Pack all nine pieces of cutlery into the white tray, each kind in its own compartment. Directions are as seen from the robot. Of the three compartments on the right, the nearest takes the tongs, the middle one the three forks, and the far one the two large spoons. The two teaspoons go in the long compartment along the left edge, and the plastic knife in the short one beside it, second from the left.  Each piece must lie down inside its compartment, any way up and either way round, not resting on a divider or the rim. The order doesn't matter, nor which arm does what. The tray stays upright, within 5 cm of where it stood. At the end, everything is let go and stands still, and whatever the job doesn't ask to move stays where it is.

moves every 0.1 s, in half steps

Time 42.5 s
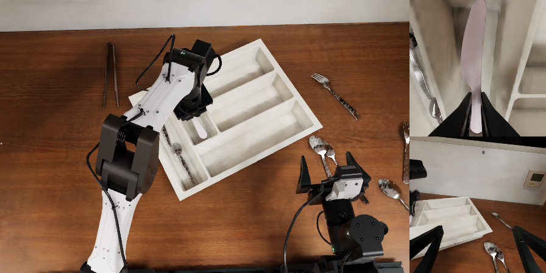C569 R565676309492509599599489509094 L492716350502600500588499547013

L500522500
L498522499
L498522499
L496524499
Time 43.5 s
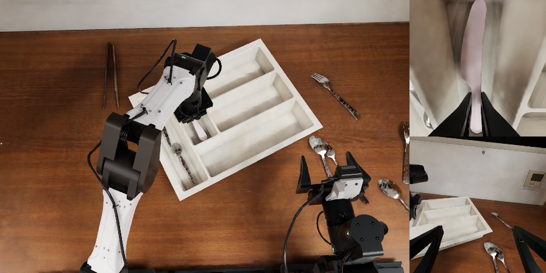C569 R565676309492509599599489509094 L492720350501600500588499547013

L496506501
L497504501
hold
hold
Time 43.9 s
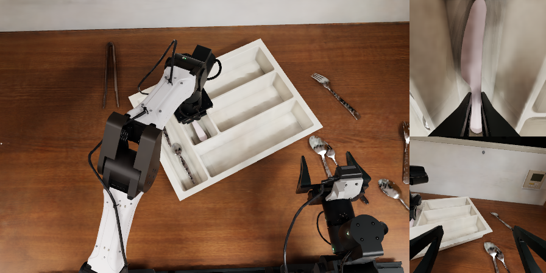C569 R565676309492509599599489509094 L492721350501600499588499547013

hold
hold
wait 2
L499498502500500500514
L499498502500500500511
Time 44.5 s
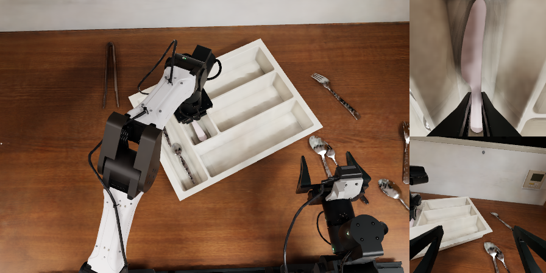C569 R565676309492509599599489509094 L492721350501600499588500547019

L499498502500500500508
hold
L501496503
L501496503
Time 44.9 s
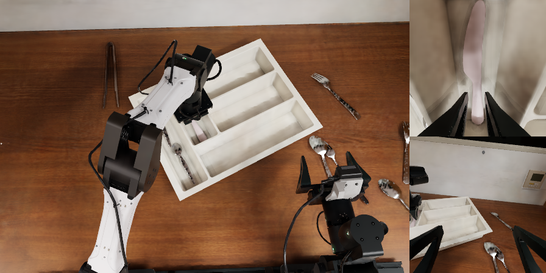C569 R565676309492509599599489509094 L492721350501600499588500547024

L501466504508500496500
L501438503513500494500
L502402501512500496500
L502368501512500496500
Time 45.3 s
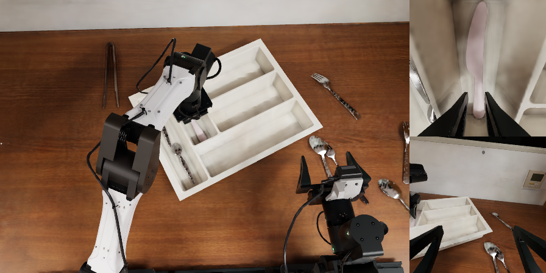C569 R565676309492509599599489509094 L491717349500600499588500547024

L490362518516502497500
L481372532522506497500
L460400537521510501507
L440422539520512504507
